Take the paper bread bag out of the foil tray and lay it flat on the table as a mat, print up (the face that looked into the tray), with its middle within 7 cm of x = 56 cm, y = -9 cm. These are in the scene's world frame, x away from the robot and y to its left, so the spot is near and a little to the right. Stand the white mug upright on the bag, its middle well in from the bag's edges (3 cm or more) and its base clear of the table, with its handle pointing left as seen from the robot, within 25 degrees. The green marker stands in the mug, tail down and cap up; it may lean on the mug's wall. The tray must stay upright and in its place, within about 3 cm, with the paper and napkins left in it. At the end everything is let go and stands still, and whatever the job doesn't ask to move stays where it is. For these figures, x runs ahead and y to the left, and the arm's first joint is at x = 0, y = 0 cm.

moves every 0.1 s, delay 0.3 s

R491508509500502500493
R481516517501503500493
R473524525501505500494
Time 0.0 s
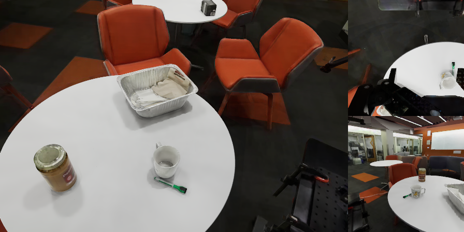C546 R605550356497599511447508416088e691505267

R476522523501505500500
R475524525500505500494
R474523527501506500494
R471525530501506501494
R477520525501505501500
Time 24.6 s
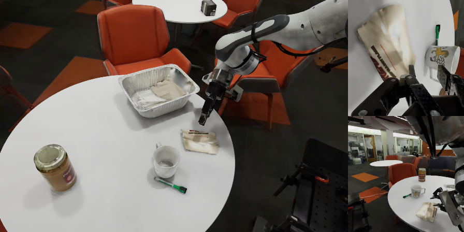C546 R538662395464561429472420446040e624548370

R480496481510504485500
R483494479512505485500
R485492478515507484500
R488491476518509484500
R489488473520510485500
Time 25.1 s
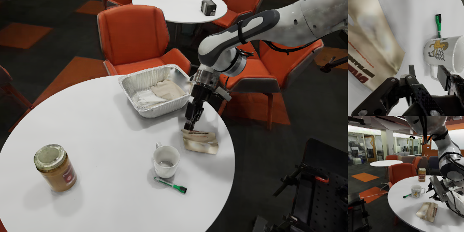C546 R525661385473573438455433441040e614539362

R493485472521511486500
R496484473522511487500
R502487482516508491500
R504488484515508492500
R504490489513508493500
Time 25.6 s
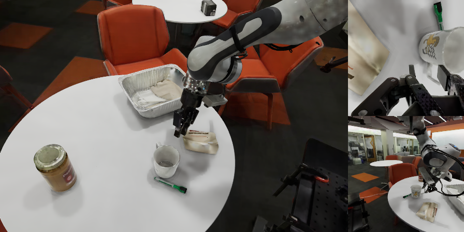C546 R516658374481590461437458434040e606525348

R503492490513508493500
R502493492509505494500
R500493492508504495500
R499494495508504496500
R499495496508505496500
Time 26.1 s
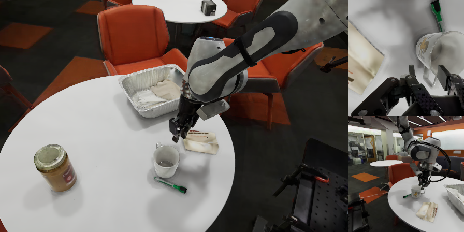C546 R515655367485596478429474434040e603516336

R498495495508504496500
R498495494507504496500
R497494494507504496500
R498495496506504496500
R499496499504503497500
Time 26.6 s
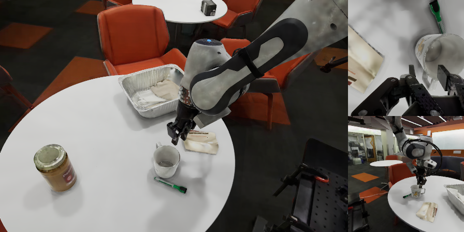C546 R515653365488598487426483435040e602514330

R499497501503502498500
R500498503
R500499504
R499499503
R499499501
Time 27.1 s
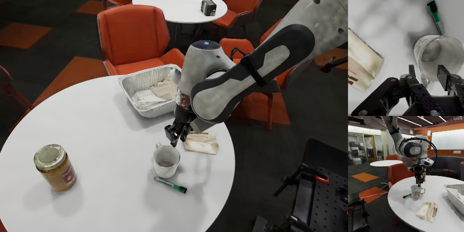C546 R514652363490599491424487436040e601512326

R498499500
R498499500
hold
hold
hold
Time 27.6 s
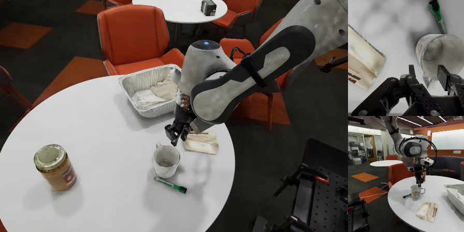C546 R514652363491599493423488437040e600512326

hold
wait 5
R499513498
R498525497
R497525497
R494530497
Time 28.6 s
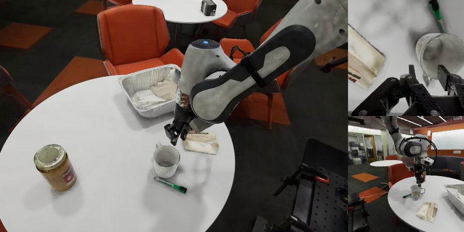C546 R514652364491599493423489437040e600513326

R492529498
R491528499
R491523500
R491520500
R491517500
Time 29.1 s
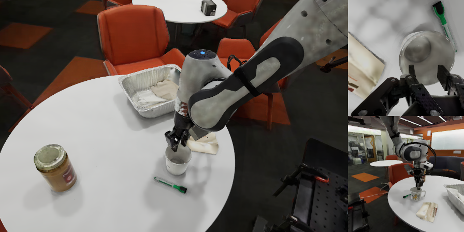C546 R515660362493599492423490437040e597516327

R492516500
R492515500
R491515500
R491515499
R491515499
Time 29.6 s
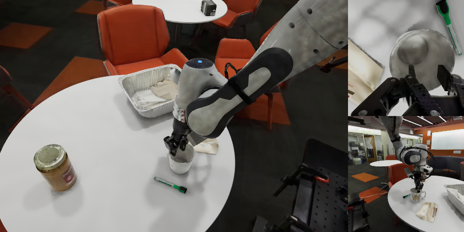C546 R515665362493599492423490437040e594519328

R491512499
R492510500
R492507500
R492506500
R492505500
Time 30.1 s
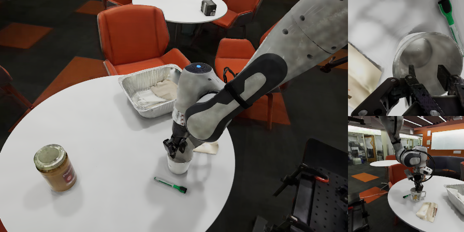C546 R515668362493599492423490437040e593522329

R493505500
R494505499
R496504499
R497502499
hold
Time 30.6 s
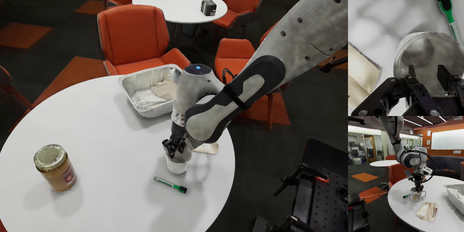C546 R513669362492599493423489437039e592522329

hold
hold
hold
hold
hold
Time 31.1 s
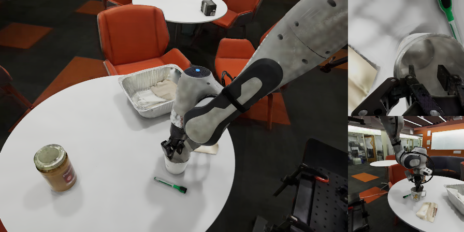C546 R512670362491599493423489437039e592523329

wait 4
R501486499
R502473499
R503460498
R506452497
R518457500
R527467501
R533478503
R534487503
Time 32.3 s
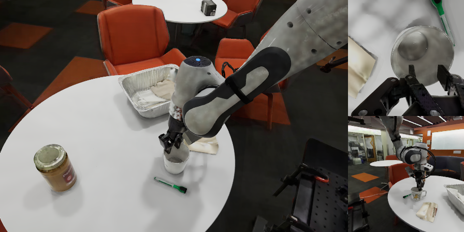C546 R510659363489599494424488436039e595518328

R530492502
R526495500498498498500
R523495499498498499500
R521496499499498499500
R520495499
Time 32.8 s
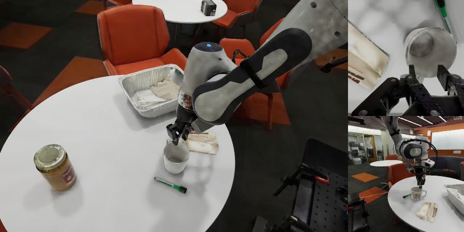C546 R516654366490599494422488438039e600513327

R518495499
R516495499
R514495498
R512496497
R510496496
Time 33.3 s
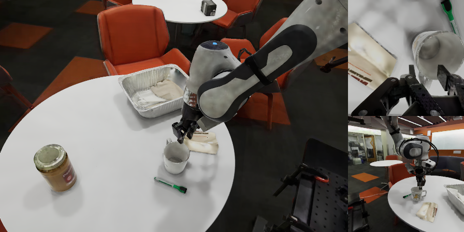C546 R520654368490599493422488438039e602512327

R509497496
R509497496
R508497497
R506497498
R503498499
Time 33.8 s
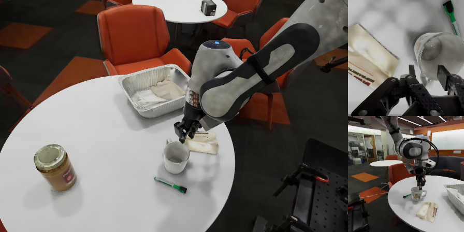C546 R522653368491599493423488438039e603511327

hold
hold
hold
R498501501
R498501501
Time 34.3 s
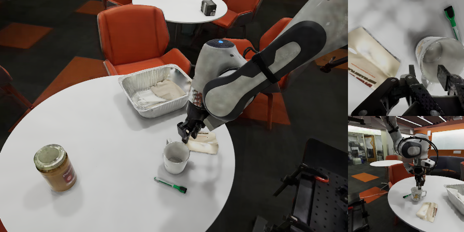C546 R524652367491599493423488437039e604510327

R498501501
R498501501
R498501501
R498501501
R498501501
R497513501
R495524500
R495524500
R494529500
R492528501
R491526502
R491521502
R492518502
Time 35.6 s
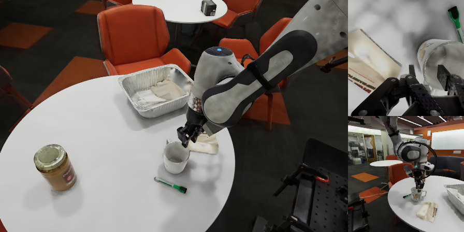C546 R524659366491599493423489437039e601513328

R492516501
R493514501
R493514500
R494513500
R494513500
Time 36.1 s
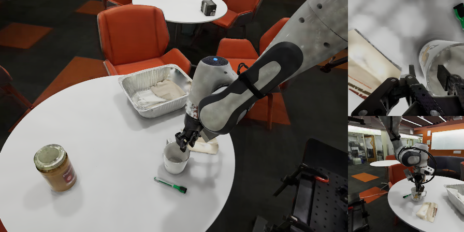C546 R523665366491599492423488437039e598517330

R494514500
R494511501
R494508501
R494506501
R494504501
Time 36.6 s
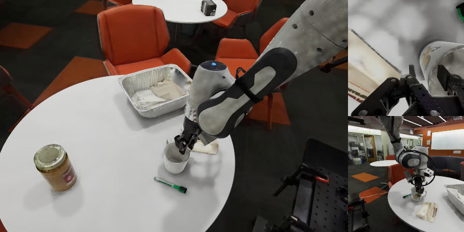C546 R523668366491599492423488437039e597519331

R495504500
R496504500
R497503500
R498502500
hold
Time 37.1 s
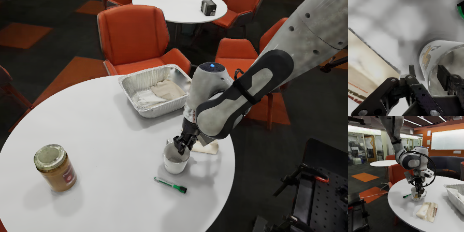C546 R522669366491599492423488437039e596520332

hold
hold
R502499501
R502499501
R502499501
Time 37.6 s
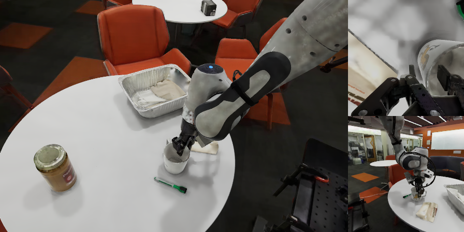C546 R521670366491599492423488437039e596521332

R502499501
R502499501
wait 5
R501499499500499500461
R501499499500500500461
R501499499500500500463
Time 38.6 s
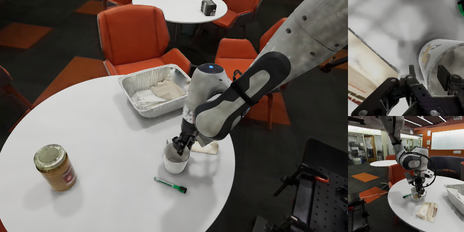C546 R521670366491599493423488437039e596521332

R501499500500500500474
R501499500500500500484
R501499499500500500492
R501499499500500500492
R501499499500500500492
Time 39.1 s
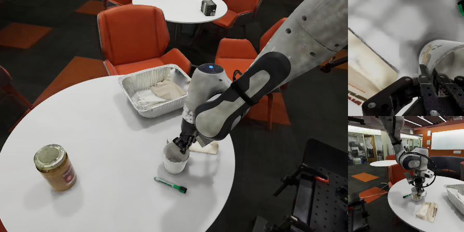C546 R521670366491599493423488437009e596520332

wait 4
R500489501500494500492
R499478504500489500492
R498471508499482500492
R499466511499477499492
R500470516499474499492
R499476519499473500492
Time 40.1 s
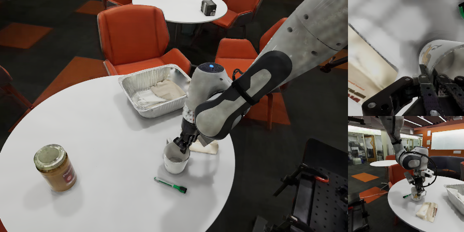C546 R521667366491599492429488431009e597519332

R499484520499473500492
R499490521499473500492
R498493520499473499492
R497494520499472499492
R495495520499472500492
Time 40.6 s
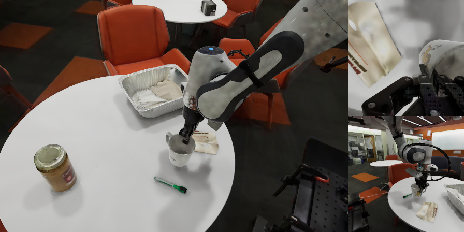C546 R523660372494599490455489411009e601516333

R494496521499472500492
R494498521499473500492
R494499522499473500492
R494500521499473500492
R495500521499473500492
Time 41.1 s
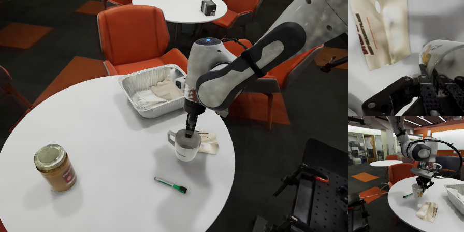C546 R525657376498599489485489402009e603516336

R495501520499473499492
R495501520499473499492
R495501520499473499492
R496502520499473500492
R497502520499473500492
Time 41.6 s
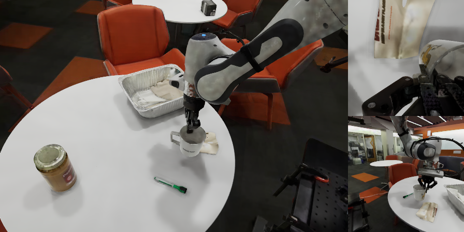C546 R526657381503599489523489403009e604518340

R498503520499473500492
R498503519499473500492
R498503518499473500492
R499504518499473500492
R500504518499473499492
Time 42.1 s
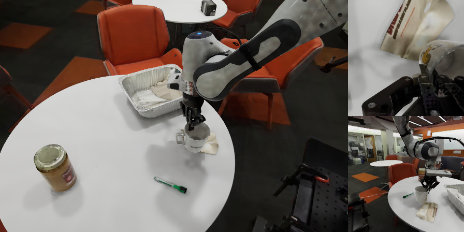C546 R527657385507599491555489417009e605520342

R501504518499473499492
R501504517499473500492
R501504517499474500492
R502504516500475500492
R500503515500481500492
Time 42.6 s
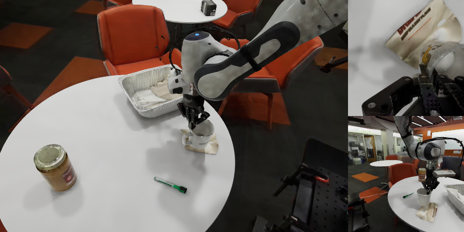C546 R529659388510599493580488441009e605522345

R500503514500482500492
R501503513500481500492
R501502513500484500492
R500502512500489500492
R498501510500495501492
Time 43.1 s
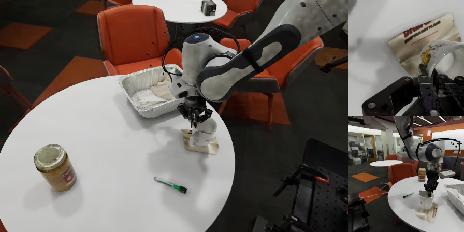C546 R532660390512599496593487465009e606523346

R497500509
R497500508
R497500508
R497500508
R497501507
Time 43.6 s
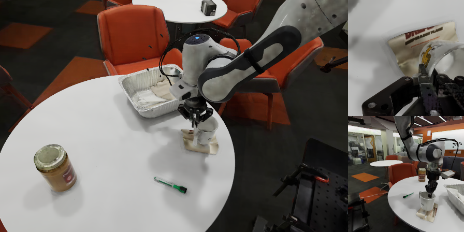C546 R532660391512599497596487474009e606523347

R496501505
R496501502
R497501500
hold
hold
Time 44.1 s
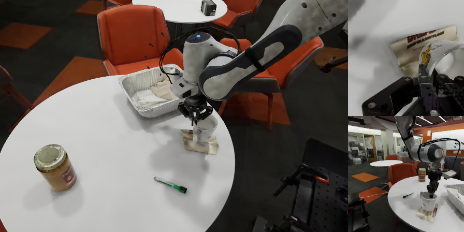C546 R532660393511599497596488474009e608524349

R502499499
R502498500
R501499500
R501499500
hold
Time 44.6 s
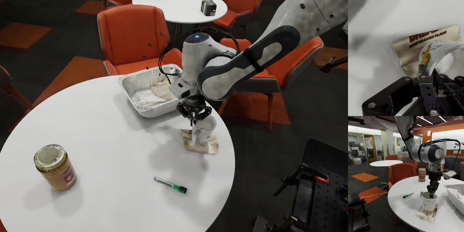C546 R531661393511599497596488474009e607525349

hold
R501504499
R501509499
R501513499
R501515500
R500513501
R499512503
R498512504
R497511505
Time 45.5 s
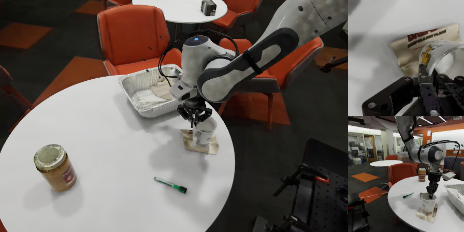C546 R532663392513599496596487475009e607526350

R497511505
R496511504
R496509504
R496507504
R496505505
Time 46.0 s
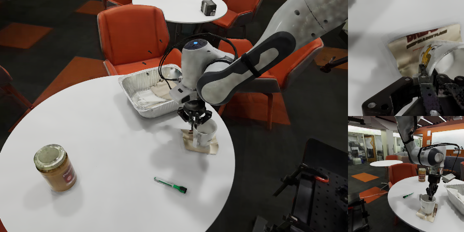C546 R532665392513599496596486475009e606527350

R497504505
R498504504
R499503502
R499502501
hold
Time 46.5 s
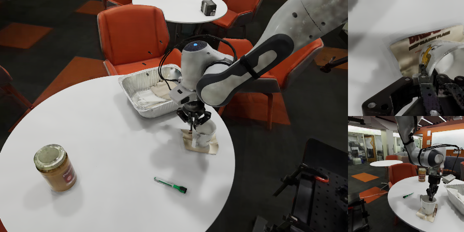C546 R532667393512599497596488474009e606528350

hold
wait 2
R500500500500500500531
R500500500500500500531
R500500500500500500530
R501501498499500500520
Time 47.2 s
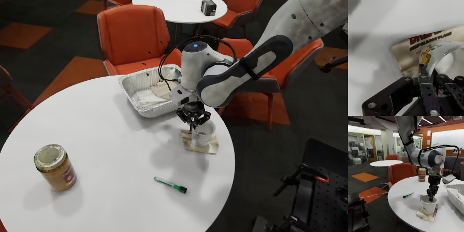C546 R531667393512599497596488474009e605528350

R502502498499499499511
R502502498
R502502498
R502501498
R502501498
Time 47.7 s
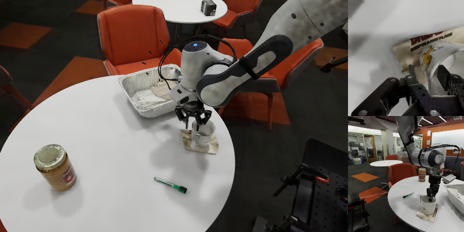C546 R531667393511599497596488474040e605528350

R501500499
hold
hold
hold
R498484501
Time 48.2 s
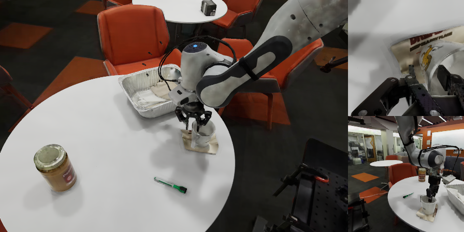C546 R531668393512599497596488474040e605528350

R496469501
R493452499500504502500
R492440496499508503500
R493449490498515505500
R496463486498522506500
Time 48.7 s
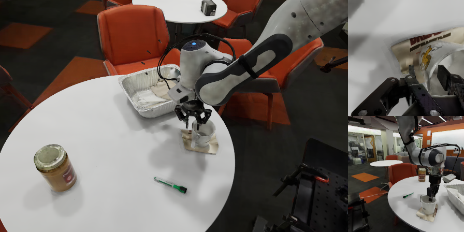C546 R530663394512599498596487474040e606527349

R500481482497526507495
R502493480497528508495
R501499480497529509494
R500500480498530510500
R500499480498530510500
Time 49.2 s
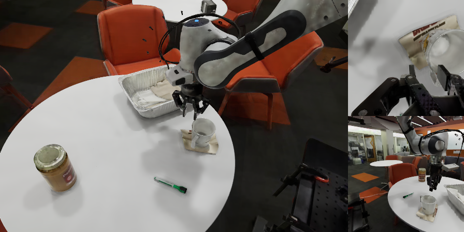C546 R526650392507600495590492458037e608520346

R500497481498531510500
R500496480498531509500
R500496480499531509500
R500496478499530509495
R499497476499530509495
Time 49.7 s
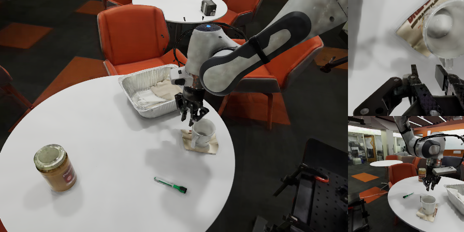C546 R523653386493599492569499428033e610518344

R498498469499530509495
R497499465499530509500
R496500459499530509500
R496500457499531508500
R497500456500531508500
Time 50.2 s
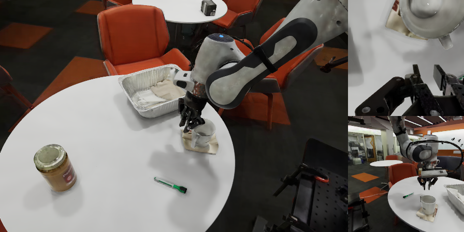C546 R519654378481598495541503409027e609515341

R497500457500531508500
R498500457500530508500
R498500458500530508500
R503497473500523506500
R503496476500521506500
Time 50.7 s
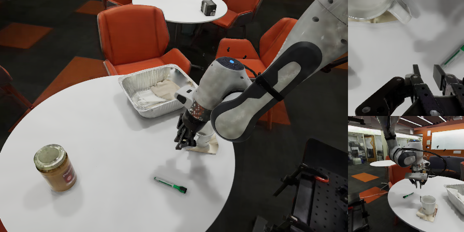C546 R513658360470595501508504400027e603514333

R503496481500521506500
R504496483500521506500
R505496487500516504500
R505497488500514504500
R505498492501513504500
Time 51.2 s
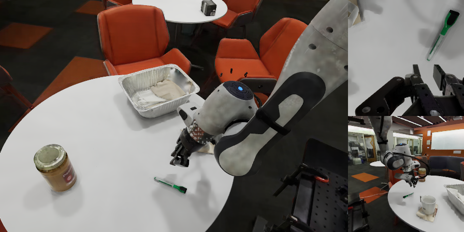C546 R510659349465593507486502401027e597514324

R505499494501513503500
R505500494501511503500
R505500494500510503500
R505500496500510503500
R506501497500510503500
